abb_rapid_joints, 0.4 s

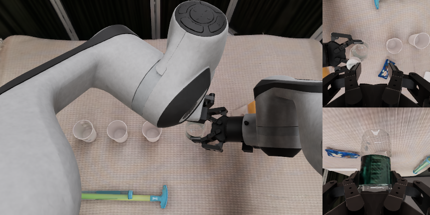R joints 15 6 -20 -155 81 121 -20, 377 -115 117, 11 82 -56, -99 14 1, 60. L joints -3 -10 -34 -132 -7 123 108, 383 -53 278, 0 0 -100, 11 99 0, 52. Camera 158 -18 852, 36 3 -93, 7 -100 0
T_ROB_R: MoveAbsJ [15.1,5.5,-19.5,-154.7,81.0,121.2,-20.4], vmax, fine, tool0;
T_ROB_R: g_MoveTo 59.5;
T_ROB_L: MoveAbsJ [-3.1,-10.5,-34.2,-132.1,-7.0,123.3,108.1], vmax, fine, tool0;
T_ROB_L: g_MoveTo 52.4;

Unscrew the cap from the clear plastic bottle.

T_ROB_R: MoveAbsJ [14.7,10.2,-18.8,-152.9,86.1,118.0,-24.5], vmax, fine, tool0;
T_ROB_R: g_MoveTo 19.9;
T_ROB_L: MoveAbsJ [-4.1,-6.8,-35.6,-128.7,-4.8,123.1,109.4], vmax, fine, tool0;
T_ROB_L: g_MoveTo 52.3;
